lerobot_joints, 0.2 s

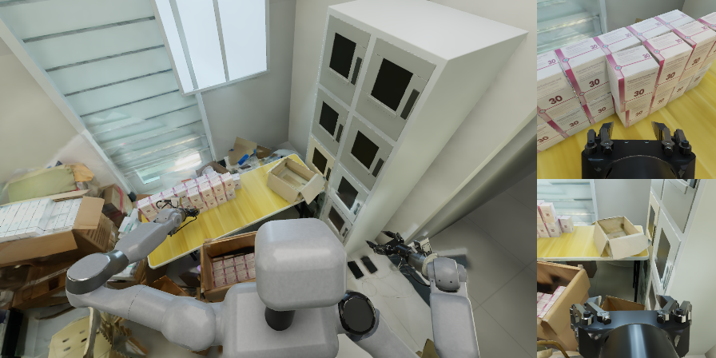R joints -132 51 110 122 49 -33 -53, 300 -445 264, 74 32 -60, 40 -92 0, 88. L joints -48 -21 105 -95 -108 20 -13, 601 393 114, 65 -8 -76, -12 -99 1, 61. Camera -119 21 1212, 63 -3 -77, -8 -100 -2
{"right_j1.pos": -132.4, "right_j2.pos": 51.0, "right_j3.pos": 109.6, "right_j4.pos": 122.0, "right_j5.pos": 49.3, "right_j6.pos": -33.5, "right_j7.pos": -52.6, "right_grip.pos": 100, "left_j1.pos": -48.0, "left_j2.pos": -21.1, "left_j3.pos": 104.8, "left_j4.pos": -94.7, "left_j5.pos": -107.6, "left_j6.pos": 19.7, "left_j7.pos": -13.3, "left_grip.pos": 69}

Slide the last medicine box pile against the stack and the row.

{"right_j1.pos": -132.4, "right_j2.pos": 51.0, "right_j3.pos": 109.6, "right_j4.pos": 122.0, "right_j5.pos": 49.3, "right_j6.pos": -33.5, "right_j7.pos": -52.6, "right_grip.pos": 100, "left_j1.pos": -43.5, "left_j2.pos": -24.6, "left_j3.pos": 102.8, "left_j4.pos": -87.1, "left_j5.pos": -103.4, "left_j6.pos": 16.3, "left_j7.pos": -5.2, "left_grip.pos": 66}
